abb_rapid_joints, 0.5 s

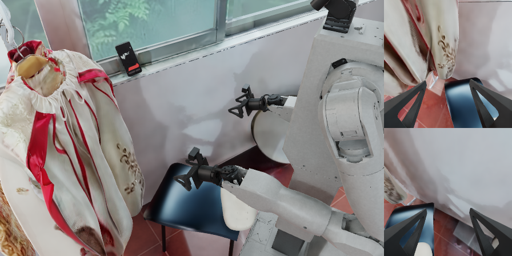R joints 32 -4 -3 125 -4 -26 0, 437 -263 418, 92 -3 -38, -2 -100 1, 89. L joints -30 4 3 -125 5 26 0, 456 234 434, 94 -4 -35, -4 -100 1, 89. Camera 78 891 1301, 35 -67 -66, -89 -46 0
T_ROB_R: MoveAbsJ [31.5,-4.1,-2.9,124.9,-4.0,-26.1,0.0], vmax, fine, tool0;
T_ROB_R: g_MoveTo 89.3;
T_ROB_L: MoveAbsJ [-30.2,4.1,2.5,-125.3,5.3,25.9,0.4], vmax, fine, tool0;
T_ROB_L: g_MoveTo 89.0;

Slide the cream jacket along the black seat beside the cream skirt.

T_ROB_R: MoveAbsJ [35.5,-12.3,-2.5,119.0,-0.5,-8.3,6.4], vmax, fine, tool0;
T_ROB_L: MoveAbsJ [-30.5,4.0,2.5,-125.2,5.2,25.6,0.4], vmax, fine, tool0;
